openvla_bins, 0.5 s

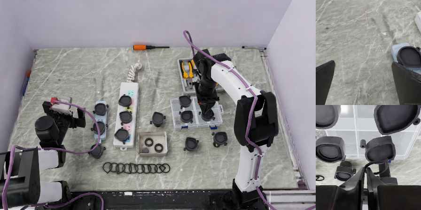R 178 19 1010, -2 48 87, 99 -9 8, 4. L -333 10 1000, 12 -75 65, 98 18 3, 88. Camera 976, 1 -51 -86

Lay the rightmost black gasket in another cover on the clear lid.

129 129 136 129 126 127 0 128 128 128 128 128 128 255
